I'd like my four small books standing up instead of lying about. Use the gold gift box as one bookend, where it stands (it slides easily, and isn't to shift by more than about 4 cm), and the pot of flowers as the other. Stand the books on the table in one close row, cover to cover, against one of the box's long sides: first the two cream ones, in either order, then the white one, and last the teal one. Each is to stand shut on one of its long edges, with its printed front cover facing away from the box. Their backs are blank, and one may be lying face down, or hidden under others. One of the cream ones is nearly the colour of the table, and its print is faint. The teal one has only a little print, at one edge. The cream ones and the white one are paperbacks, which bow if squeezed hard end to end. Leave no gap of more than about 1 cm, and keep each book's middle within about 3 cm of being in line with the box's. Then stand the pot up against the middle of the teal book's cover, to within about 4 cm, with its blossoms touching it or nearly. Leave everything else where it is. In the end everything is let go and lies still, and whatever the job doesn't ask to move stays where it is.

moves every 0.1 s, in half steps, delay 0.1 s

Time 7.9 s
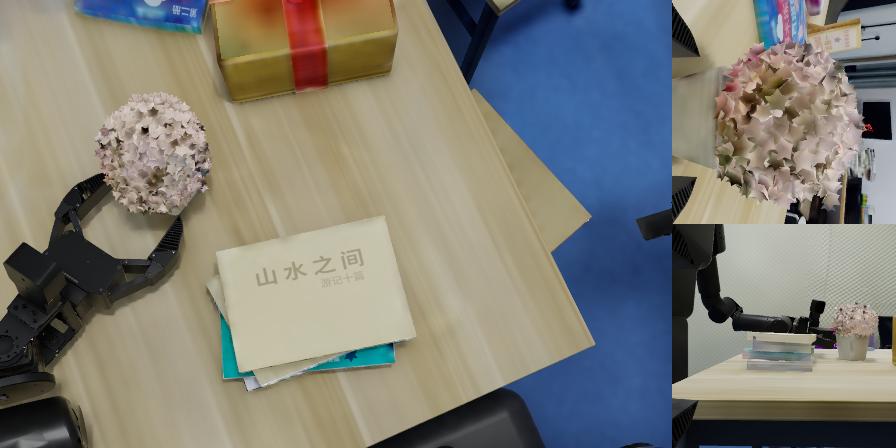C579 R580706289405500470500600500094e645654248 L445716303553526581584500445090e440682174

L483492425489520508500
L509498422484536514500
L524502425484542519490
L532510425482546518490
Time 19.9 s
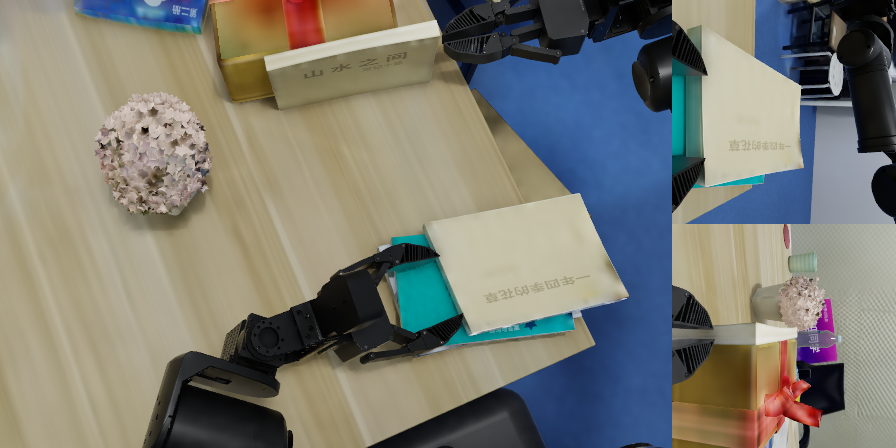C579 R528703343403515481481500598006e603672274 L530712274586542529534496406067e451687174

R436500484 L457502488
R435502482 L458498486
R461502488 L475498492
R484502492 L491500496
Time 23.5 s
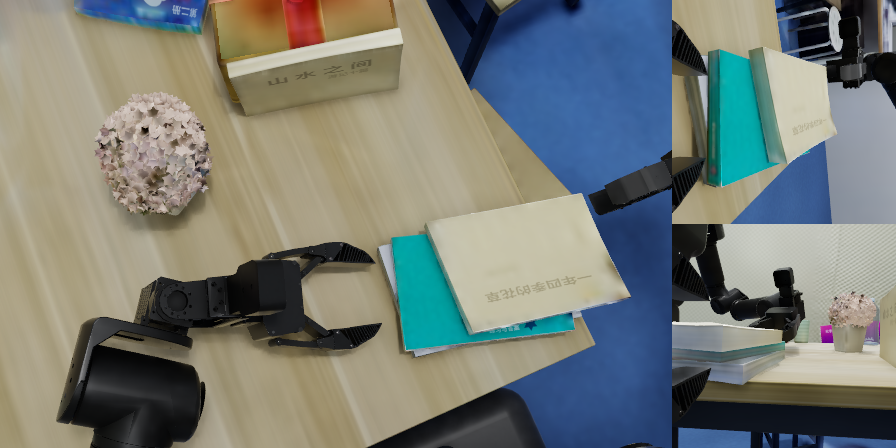C579 R572713296406501465501600500054e637657261 L510717272590542509510501400067e441683182

R475498474493500501500e508496493
R492496494e504492502
R503498504
R502498505
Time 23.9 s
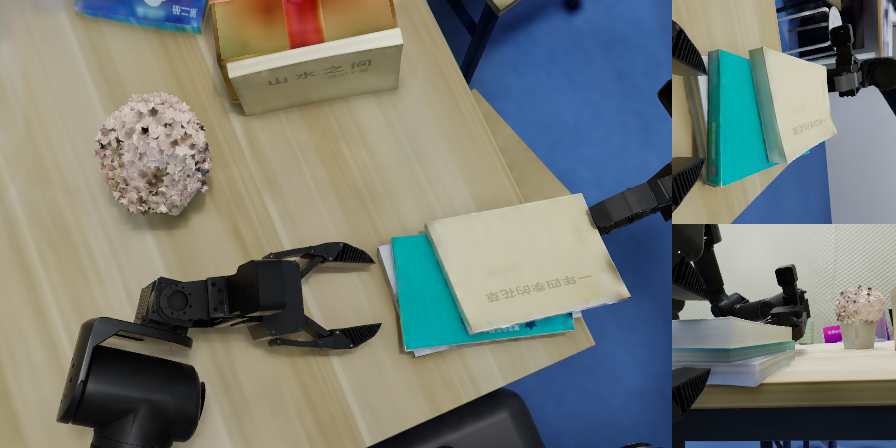C579 R568713291407499464501600495055e638657259 L510717272590542509510501400067e441683182

R502496505
R502496505
R502498505
hold
hold
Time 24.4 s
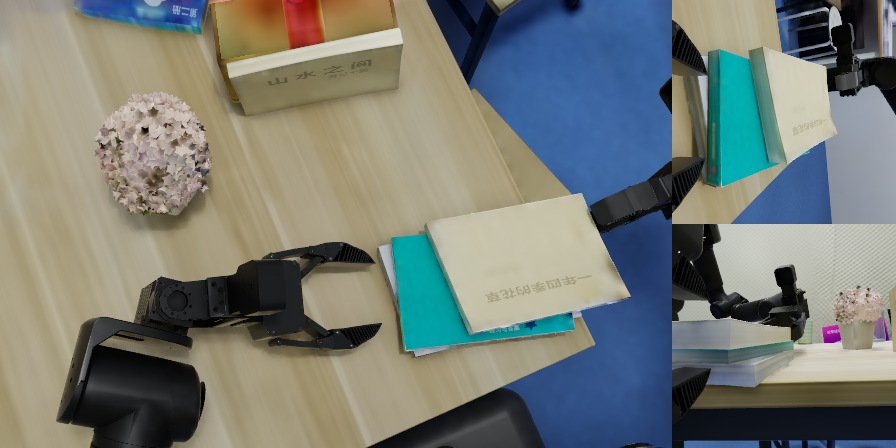C579 R568713292406499465501600496055e638657259 L510717272590542509510501400067e441683182

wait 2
R489500495500500500491
R478502491500500500491
R470500488500500500484
R470502488500502500488
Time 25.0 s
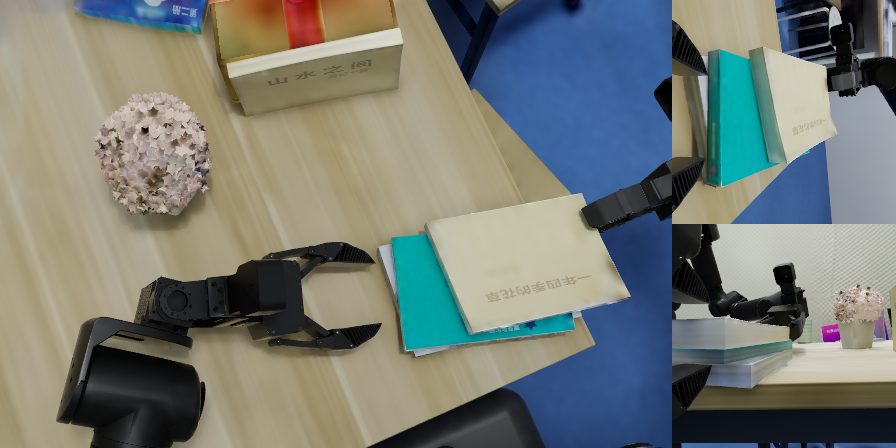C579 R565713291406500465501600496047e638657259 L510717272590542509510501400067e441683182

R484500492499502502460
R495500496497500501460
R498498499498500499470
R498502499500500500479
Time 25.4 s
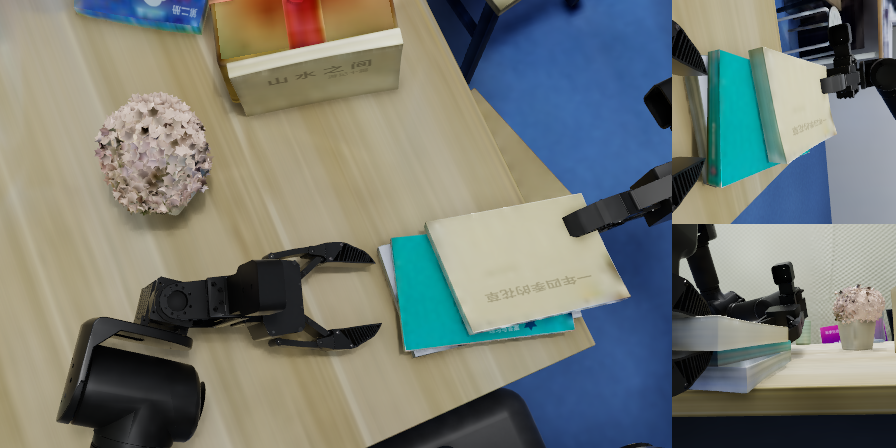C579 R563713290406499465501600496022e638658258 L510717272590542509510501400067e441683182

R498502499500500500479
R500502500500500500479
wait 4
R499480502511500501490
R497460505521500503490
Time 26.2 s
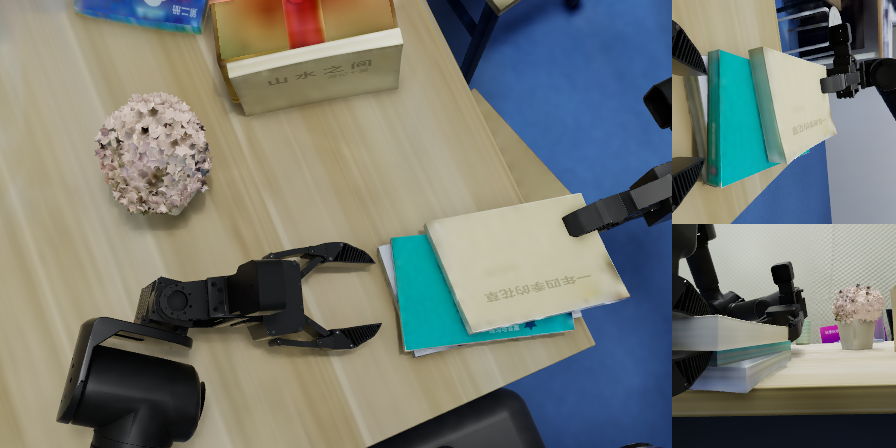C579 R562713290406500466501600497022e638658257 L510717272590542509510501400067e441683182

R491438518536500509490
R485424526546500511490
R477432533549498513490
R472446535549498513490
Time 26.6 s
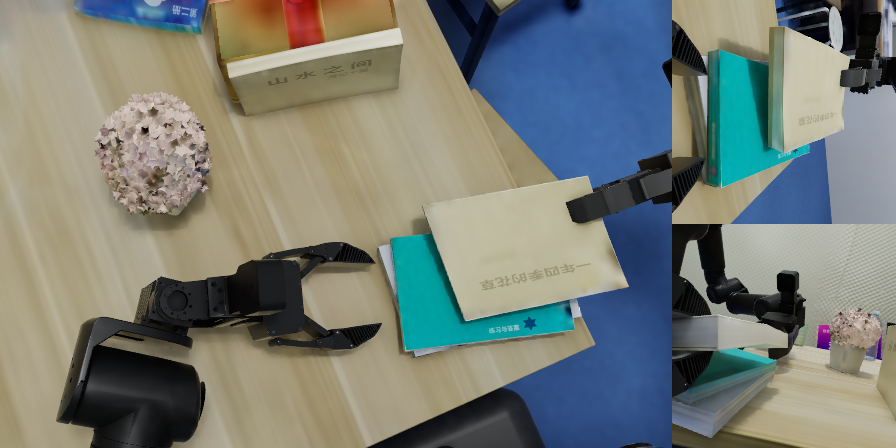C579 R560703294406505466497597523022e644652255 L510717272590542509510501400067e441683182

R469454536549500513490
R468452538549500513490
R466454537549498513490e493518492
R465454539548498515490e488524492
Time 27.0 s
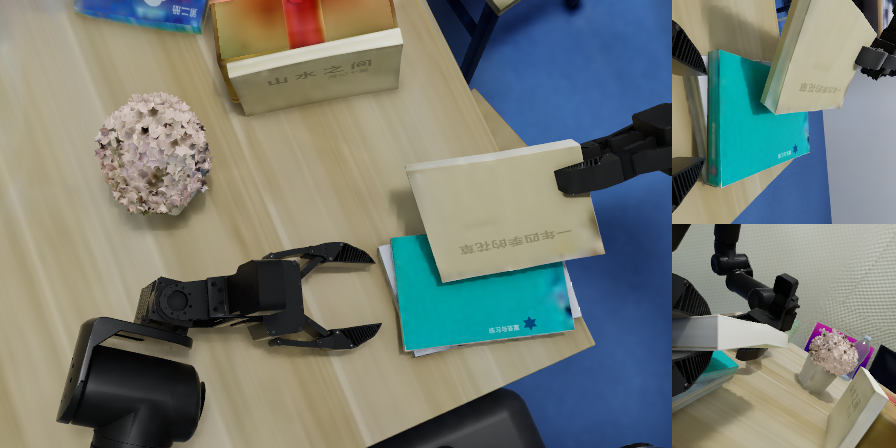C579 R555696302406511469491582556022e645651253 L510717272590542509510501400067e441683182

R458458540550498516490
R455464542551498514490
R444478542548500515490
R439486543548500515490
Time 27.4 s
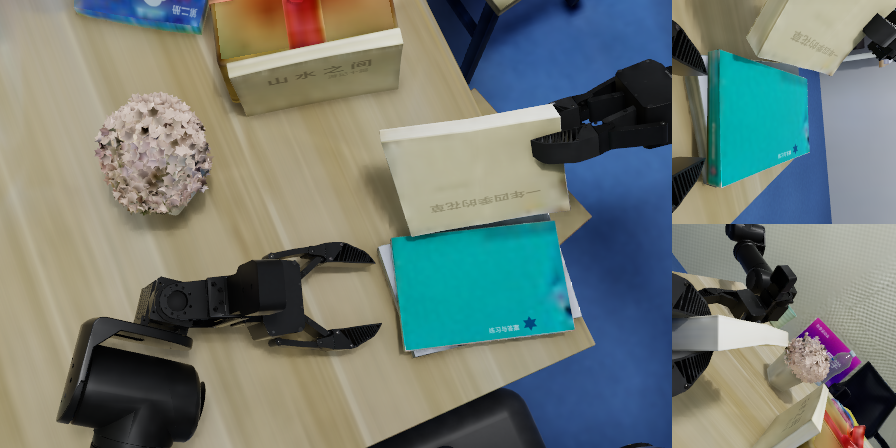C579 R546691310405514473485556581022e641657253 L510717272590542509510501400067e441683182

R432498543549498513490
R426502546549498513490
R425506548547498514490
R428508552545500513490
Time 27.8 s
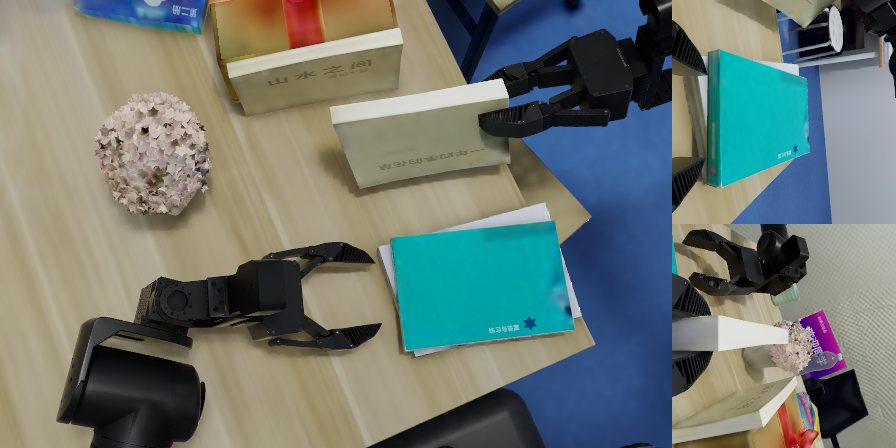C579 R533693319404516477481523595022e630667257 L510717272590542509510501400067e441683182

R442518559532500511490
R454526567521500508490e407530544
R464526556512500503490
R467518540505500504490
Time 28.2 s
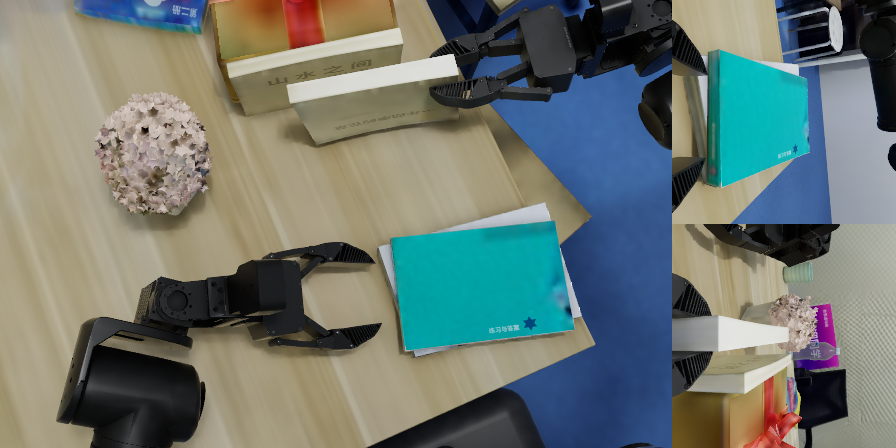C579 R522699330403516480480502598022e614674264 L510717272590542509510501400067e441683182

R481516524
R488516512
R496508507
R498504499
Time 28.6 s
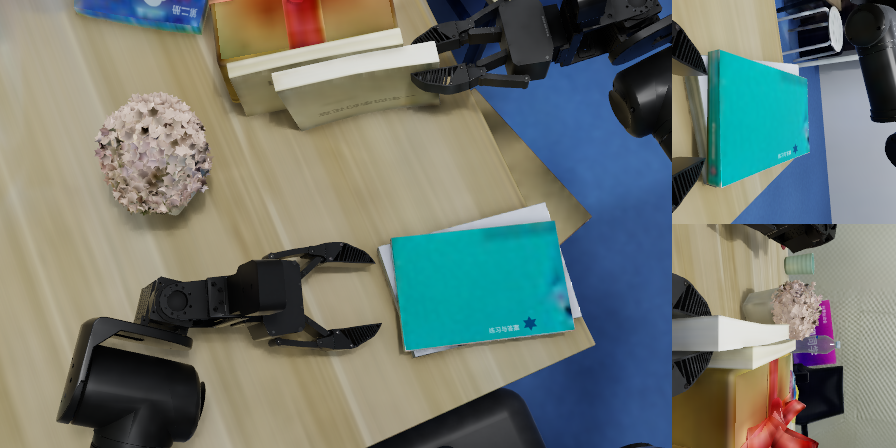C579 R518703335403514481480500598022e606675268 L510717272590542509510501400067e441683182

hold
hold
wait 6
R502500501500500500514 L515502501
R502498501500500500511 L531504504
